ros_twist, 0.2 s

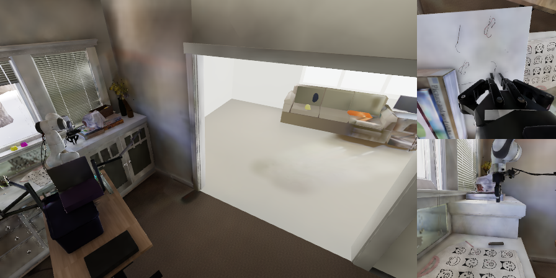R 489 -165 226, -3 0 -100, -20 98 1, 20. Camera -2008 -5 1477, 63 -58 -52, -68 -73 0

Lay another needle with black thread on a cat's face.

twist: {linear: {x: -0.001, y: -0.003, z: -0.008}, angular: {x: 0.00, y: 0.00, z: 0.00}}
gripper: {position: 0.012}
